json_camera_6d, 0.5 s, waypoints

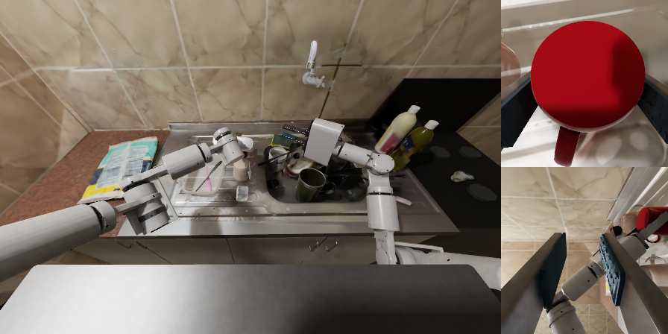R 134 -135 631, -82 -40 42, 6 66 75, 27. L -48 -95 844, 13 3 99, 98 14 -13, 67. Base. Head 0 49. Camera 614, 0 -66 -75
{"right": {"position": [0.134, -0.135, 0.631], "rotation": [0.574, -0.633, 0.519, 0.058, 0.664, 0.746], "gripper": 0.027}, "left": {"position": [-0.048, -0.095, 0.844], "rotation": [0.146, -0.989, 0.010, 0.981, 0.143, -0.132], "gripper": 0.067}, "base": [0.000, 0.000, 0.000], "head": [0.000, 0.848]}

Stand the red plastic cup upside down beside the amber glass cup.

{"right": {"position": [0.134, -0.135, 0.631], "rotation": [0.575, -0.632, 0.520, 0.056, 0.664, 0.746], "gripper": 0.027}, "left": {"position": [-0.046, -0.094, 0.844], "rotation": [0.147, -0.989, 0.003, 0.980, 0.145, -0.133], "gripper": 0.094}, "base": [0.000, 0.000, 0.001], "head": [0.000, 0.847]}
